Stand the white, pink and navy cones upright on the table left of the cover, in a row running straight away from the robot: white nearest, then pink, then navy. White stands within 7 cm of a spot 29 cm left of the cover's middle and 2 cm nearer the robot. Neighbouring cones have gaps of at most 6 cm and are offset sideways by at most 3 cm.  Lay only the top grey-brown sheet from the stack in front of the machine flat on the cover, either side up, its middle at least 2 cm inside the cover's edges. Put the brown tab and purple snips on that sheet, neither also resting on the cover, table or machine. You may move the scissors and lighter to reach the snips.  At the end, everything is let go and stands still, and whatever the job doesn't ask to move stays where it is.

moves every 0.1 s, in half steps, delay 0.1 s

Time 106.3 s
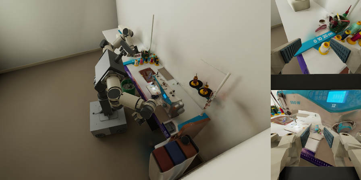C550 R547783450565534568572500431036e524701382 L482772633507564576600500491069e468679619 E540544

hold
hold
hold
hold
hold
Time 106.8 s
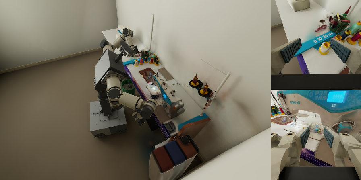C550 R547783450565534568572500431036e524701382 L482772633507564576600500491069e468679619 E540544

done
